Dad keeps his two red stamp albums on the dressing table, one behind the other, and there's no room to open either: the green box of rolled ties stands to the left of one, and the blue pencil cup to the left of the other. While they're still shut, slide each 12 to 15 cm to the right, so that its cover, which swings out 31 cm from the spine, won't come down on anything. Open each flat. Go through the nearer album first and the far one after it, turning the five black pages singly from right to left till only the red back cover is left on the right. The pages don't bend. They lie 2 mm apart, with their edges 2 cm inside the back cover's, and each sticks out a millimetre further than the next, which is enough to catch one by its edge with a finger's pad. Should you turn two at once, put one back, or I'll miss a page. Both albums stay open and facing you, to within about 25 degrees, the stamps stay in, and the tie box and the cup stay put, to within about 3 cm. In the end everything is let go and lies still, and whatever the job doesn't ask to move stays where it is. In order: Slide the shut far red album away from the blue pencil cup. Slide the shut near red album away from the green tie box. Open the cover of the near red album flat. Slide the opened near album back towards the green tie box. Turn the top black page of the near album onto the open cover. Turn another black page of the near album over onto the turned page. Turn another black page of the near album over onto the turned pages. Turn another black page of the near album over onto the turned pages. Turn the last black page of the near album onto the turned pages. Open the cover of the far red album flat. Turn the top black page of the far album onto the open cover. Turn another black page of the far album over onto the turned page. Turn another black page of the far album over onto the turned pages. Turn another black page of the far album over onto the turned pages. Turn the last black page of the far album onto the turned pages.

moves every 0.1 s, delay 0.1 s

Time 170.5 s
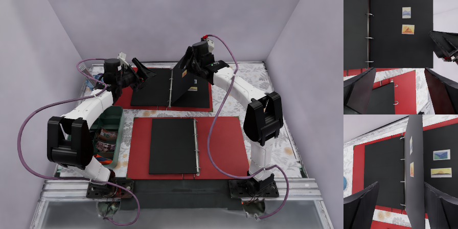C559 R518661414479552583588546493066 L475656395556541572560420499080

R499499498 L501502499
R499499498 L500502499
R499499499 L500502500
R499499499 L500502500
R499498499 L500502500
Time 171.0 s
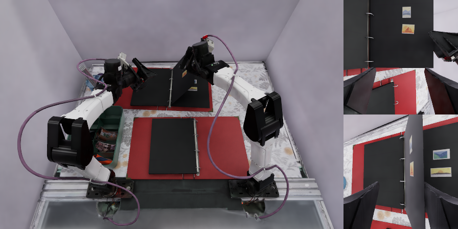C559 R518661414479552583588546493066 L475657394556541572560420499080

R499498499 L500502500
L500502500
L500502500
hold
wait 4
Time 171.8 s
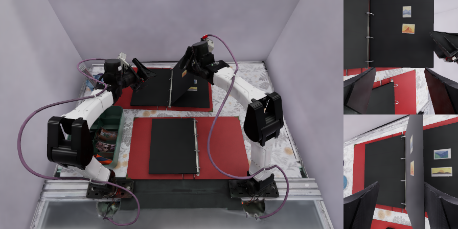C559 R518660414479552583588546494066 L475657394556541572560420500080

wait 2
R494499500501500503500 L497500500
R488497499501501505500 L494501500500502500500
R476493498501501510500 L494500500
R465489498502502515500 L496500500
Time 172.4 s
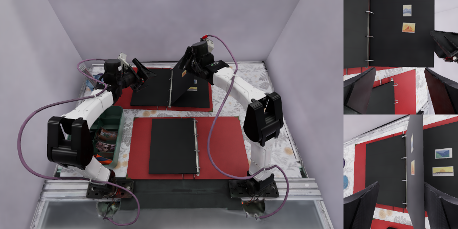C559 R517660413478552582588548493066 L475657394557542571559420500080

R459486501502502519504 L496500501
R457485505503502521500 L497500502
R456490509502502521500 L497500502
R454498511501502521500 L497500502
